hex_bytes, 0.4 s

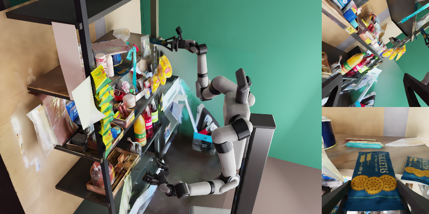R 27 770 1857, -97 2 23, 23 -1 97, 59. L -43 1161 1152, -44 -16 89, 57 -81 13, 81. Base. Camera 1197, 0 56 83, 100 0 0

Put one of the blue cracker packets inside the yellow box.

8BD5CC5A9C187F23F05EB8008008008008008001CD8008007FD
